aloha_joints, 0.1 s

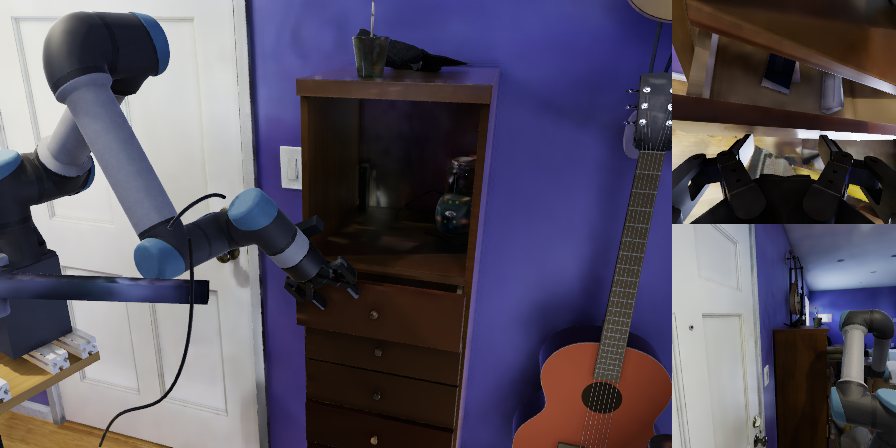R joints -269 -43 99 -167 -57 -104, 689 286 -27, 29 56 -78, 85 23 47, 70. Camera 1214 -542 493, -51 79 -35, 84 54 0
[-4.689, -0.748, 1.736, -2.922, -0.989, -1.820, 0.82]

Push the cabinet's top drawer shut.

[-4.621, -0.738, 1.734, -2.967, -1.011, -1.746, 0.82]
